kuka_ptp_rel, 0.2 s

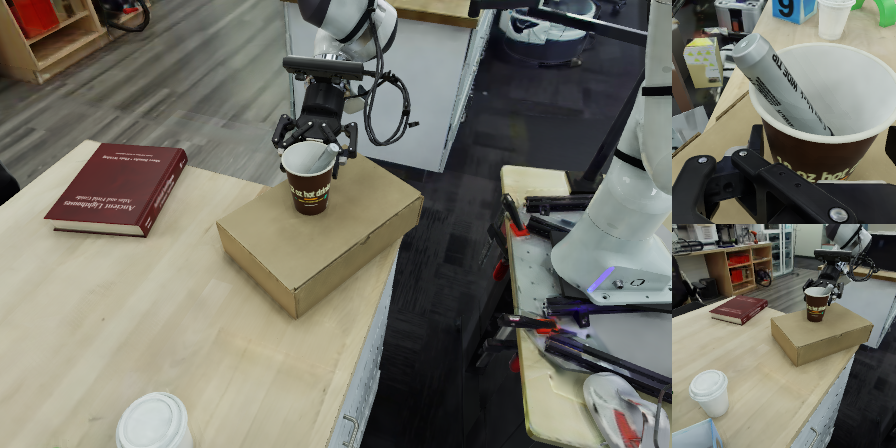R joints -10 20 -8 -116 63 96 42, 554 52 149, 3 90 -44, 100 -4 -1, 88. Camera 404 617 640, 12 -68 -73, -98 -17 0

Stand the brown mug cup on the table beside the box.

PTP_REL {A1 0.32, A2 -0.23, A3 0.19, A4 -0.38, A5 0.17, A6 0.69, A7 0.05}
